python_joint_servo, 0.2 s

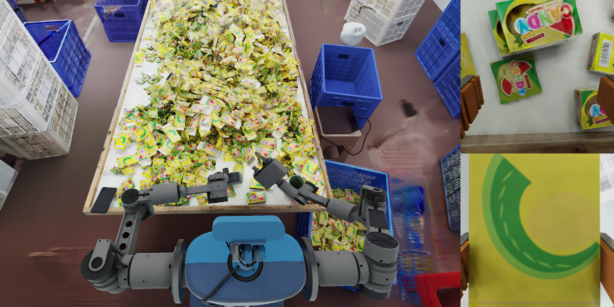R joints -41 65 -60 52 -56 131, 491 -71 235, 54 74 39, -21 57 -79, 55. L joints 6 92 -81 -62 77 -91, 425 35 138, 39 -16 -91, 6 -98 20, 60. Camera -123 40 1238, 54 -1 -84, -1 -100 0
right.servo_j([-0.723, 1.143, -1.043, 0.901, -0.986, 2.285])
right.gripper.move(0.055)
left.servo_j([0.100, 1.608, -1.406, -1.087, 1.347, -1.590])
left.gripper.move(0.060)

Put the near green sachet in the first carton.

right.servo_j([-0.724, 1.147, -1.045, 0.901, -0.992, 2.282])
right.gripper.move(0.052)
left.servo_j([0.274, 1.831, -1.190, -0.885, 1.503, -1.629])
left.gripper.move(0.059)
